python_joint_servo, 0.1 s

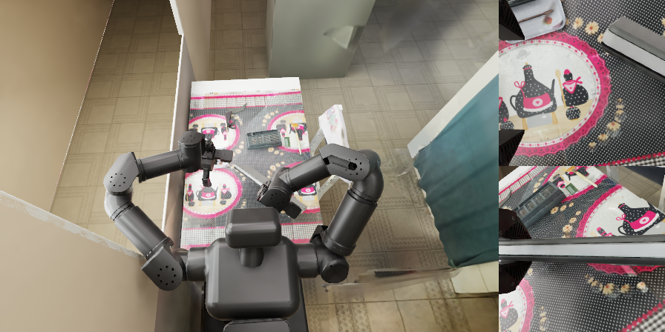R joints 36 -159 -47 -142 30 -20 59, 344 -79 201, 58 -2 -82, -66 58 -48, 23. L joints -119 43 -119 -112 35 49 -63, 434 166 162, 0 -1 -100, -98 21 0, 104. Camera -117 1 1301, 46 -1 -89, -4 -100 -1
right.servo_j([0.628, -2.769, -0.812, -2.473, 0.528, -0.342, 1.024])
right.gripper.move(0.023)
left.servo_j([-2.073, 0.743, -2.084, -1.963, 0.603, 0.854, -1.105])
left.gripper.move(0.104)

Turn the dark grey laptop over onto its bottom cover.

right.servo_j([0.607, -2.717, -0.774, -2.477, 0.737, -0.444, 0.923])
right.gripper.move(0.000)
left.gripper.move(0.103)
